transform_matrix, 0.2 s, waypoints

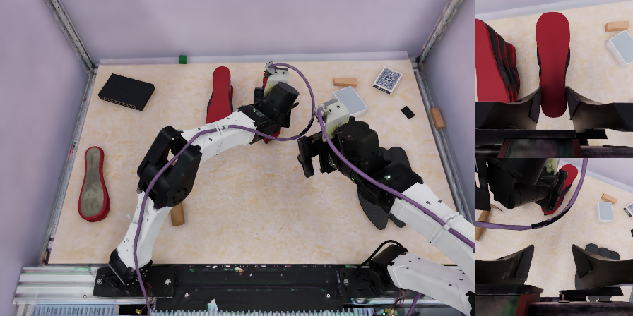R 278 -149 196, 77 37 -52, 43 -90 0, 87. L 462 -53 98, 81 -11 -58, -14 -99 0, 53. Camera -165 15 956, 49 3 -87, 1 -100 -3
right matrix: 0.473 0.432 0.768 0.278 0.227 -0.902 0.367 -0.149 0.852 0.001 -0.524 0.196; gripper: 0.087
left matrix: 0.575 -0.139 0.806 0.462 -0.078 -0.990 -0.114 -0.053 0.814 0.003 -0.581 0.098; gripper: 0.053

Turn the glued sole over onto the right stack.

right matrix: 0.466 0.435 0.770 0.278 0.229 -0.900 0.370 -0.148 0.854 0.004 -0.520 0.196; gripper: 0.088
left matrix: 0.588 -0.138 0.797 0.466 -0.086 -0.990 -0.108 -0.050 0.804 -0.005 -0.594 0.078; gripper: 0.030
